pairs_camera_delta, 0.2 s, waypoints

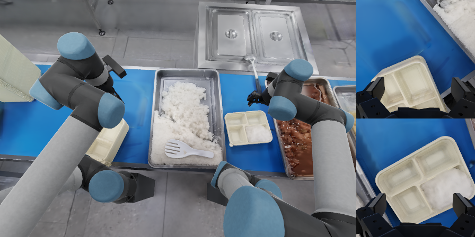R 379 -50 818, -1 37 93, 92 37 -14, 85. L -261 -81 707, -1 35 94, 71 66 -24, 85. Camera 944, 1 -37 -93

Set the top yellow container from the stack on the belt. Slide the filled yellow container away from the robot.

R: position x=+7 y=+28 z=+98 rotation rx=-0.3 ry=-8.0 rz=-19.9 | L: position x=+0 y=+0 z=+0
